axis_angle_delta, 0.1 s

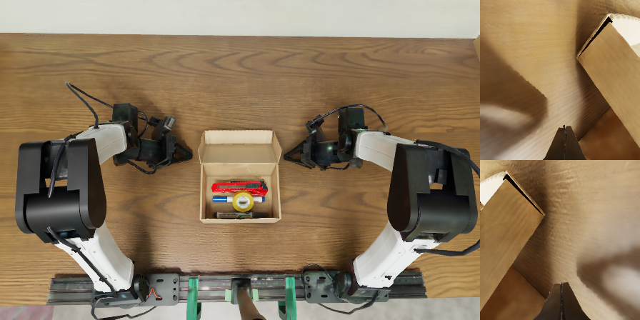R 336 -134 22, 12 78 -62, -4 -61 -79, 0. L 337 144 24, 9 -78 -62, -2 -62 78, 0. Camera 60 29 788, 33 -4 -94, -1 -100 3

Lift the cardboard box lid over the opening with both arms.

right position: 0.5 0.1 0.3; rotation: 0.31 -0.91 0.25 0.7
left position: 0.0 0.0 0.0; rotation: 0.57 0.58 0.59 0.1
